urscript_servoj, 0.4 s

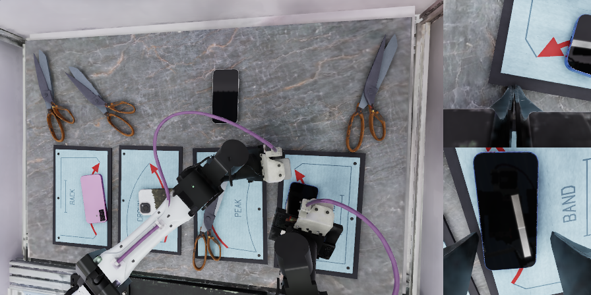R joints 13 72 37 -27 16 21, 259 -278 49, 51 -16 -84, -21 -98 6, 82. L joints -46 153 128 -14 32 20, 402 -220 19, 8 -85 -53, -99 -13 5, 0. Camera 456 -199 681, -3 19 -98, 1 -98 -19
servoj([0.2246, 1.2490, 0.6468, -0.4745, 0.2845, 0.3613]) # right
rq_move(1) # right
servoj([-0.7966, 2.6716, 2.2280, -0.2365, 0.5549, 0.3457]) # left
rq_move(255) # left

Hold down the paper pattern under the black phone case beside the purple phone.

servoj([0.2121, 1.2413, 0.6261, -0.3830, 0.2293, 0.3253]) # right
rq_move(0) # right
servoj([-0.8017, 2.6802, 2.2639, -0.1428, 0.6129, 0.3342]) # left
